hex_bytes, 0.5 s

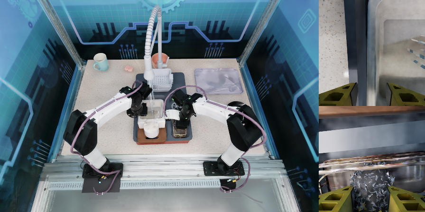R 100 880 401, -19 98 1, 7 0 100, 31. L -118 834 441, -1 98 21, 100 1 3, 32. Camera 940, -1 86 50, 100 1 0

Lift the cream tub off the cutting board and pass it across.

800800800800800800FF37FF7F98038057EC7F0A81
